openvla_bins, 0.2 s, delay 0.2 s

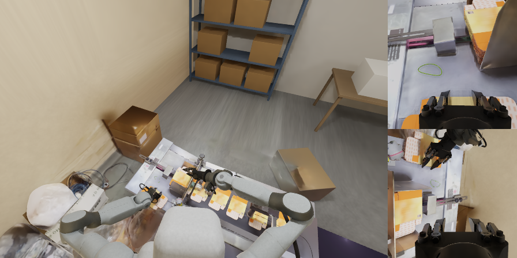R -54 284 1147, -71 2 70, -52 -69 -51, 49. L -269 474 1332, 15 10 98, 82 55 -18, 44. Camera 1362, 1 -70 -71

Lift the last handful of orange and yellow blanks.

128 128 128 128 128 128 143 125 126 113 134 127 135 127
